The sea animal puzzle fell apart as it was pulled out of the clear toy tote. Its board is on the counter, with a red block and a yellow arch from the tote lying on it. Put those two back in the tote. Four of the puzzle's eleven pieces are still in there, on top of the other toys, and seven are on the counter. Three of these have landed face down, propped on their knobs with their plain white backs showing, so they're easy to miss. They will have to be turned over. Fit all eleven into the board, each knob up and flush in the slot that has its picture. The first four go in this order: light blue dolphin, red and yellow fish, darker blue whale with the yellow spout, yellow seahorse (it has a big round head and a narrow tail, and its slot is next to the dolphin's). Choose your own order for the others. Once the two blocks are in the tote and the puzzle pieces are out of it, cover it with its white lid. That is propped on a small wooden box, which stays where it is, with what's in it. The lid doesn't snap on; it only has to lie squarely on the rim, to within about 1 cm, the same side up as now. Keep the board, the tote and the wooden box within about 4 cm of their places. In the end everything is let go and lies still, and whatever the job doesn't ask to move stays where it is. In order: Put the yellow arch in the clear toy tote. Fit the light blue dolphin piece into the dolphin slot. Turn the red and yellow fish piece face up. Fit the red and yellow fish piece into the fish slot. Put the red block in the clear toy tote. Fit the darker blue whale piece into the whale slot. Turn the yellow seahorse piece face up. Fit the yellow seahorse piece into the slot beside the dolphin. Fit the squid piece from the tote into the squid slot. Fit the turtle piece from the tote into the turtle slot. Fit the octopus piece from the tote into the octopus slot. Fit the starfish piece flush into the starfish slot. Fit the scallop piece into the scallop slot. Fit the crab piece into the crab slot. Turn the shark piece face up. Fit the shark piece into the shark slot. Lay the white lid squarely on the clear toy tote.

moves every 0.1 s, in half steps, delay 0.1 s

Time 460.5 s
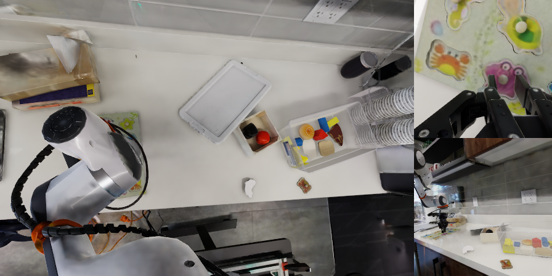C576 R460667257506599486451515586026e522543183

R602436492500480500500
R645448479499472501500
R679458467500466503500
R692462462502462504500
R692462460505460507500
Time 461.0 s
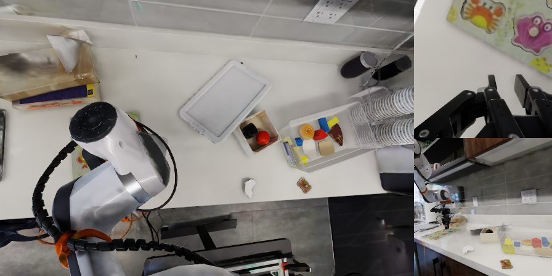C576 R484657256509599487439515578026e533534174

R687462458506460508500
R685464459506460508500
R682464462507460507500
R679464465507460507500
R679462467509458508500
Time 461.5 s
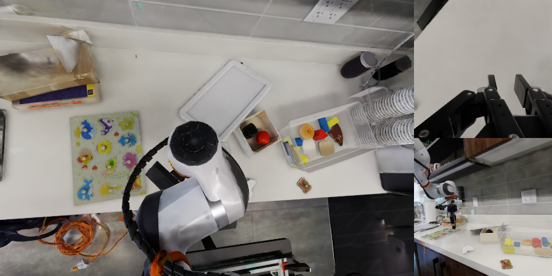C576 R516652250509599490425513564026e547525160

R678462469509458508500
R678462472509458508500
R677462473509460508500
R677462476509460508500
R679462477507460507500
